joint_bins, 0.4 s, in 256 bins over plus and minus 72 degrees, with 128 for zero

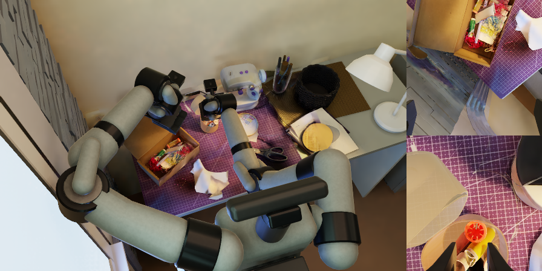R joints -7 -25 0 -85 -7 69 15, 580 -50 81, 49 1 -87, -5 -100 -3, 23. L joints -102 54 -79 -108 103 70 11, 391 153 396, 28 -1 -96, -65 -74 -18, 89. Camera -209 193 1293, 50 -13 -86, -26 -96 0

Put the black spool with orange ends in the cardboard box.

129 127 128 130 126 123 129 68 128 128 128 128 128 128 128 252
